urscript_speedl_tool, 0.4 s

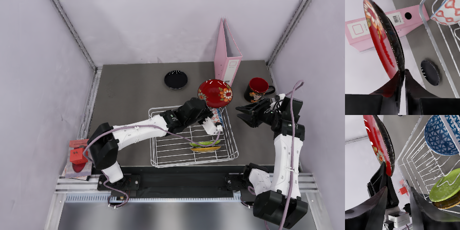R 264 700 400, -50 49 72, 28 87 -40, 36. L 120 725 457, 68 48 56, -36 88 -31, 7. Camera 964, -3 88 48, 100 3 0

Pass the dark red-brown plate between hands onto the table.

speedl(in_tool([-0.004, -0.006, 0.014, 0.01, 0.01, 0.00]), a=5) # right
rq_move(150) # right
speedl(in_tool([-0.002, -0.001, 0.000, 0.00, 0.00, 0.00]), a=5) # left
rq_move(255) # left
